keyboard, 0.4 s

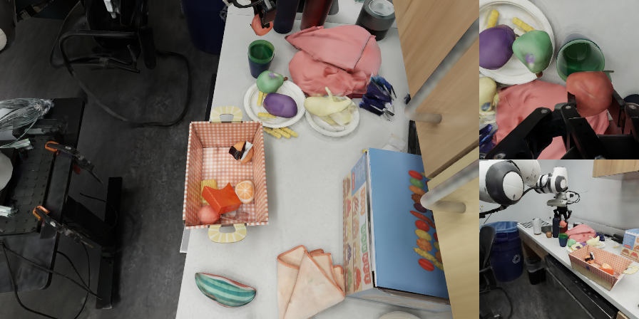R 70 547 683, 18 98 10, -39 -3 92, 38. Camera 749, 2 89 46, 100 -2 0

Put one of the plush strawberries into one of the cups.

> f2 w1 x38
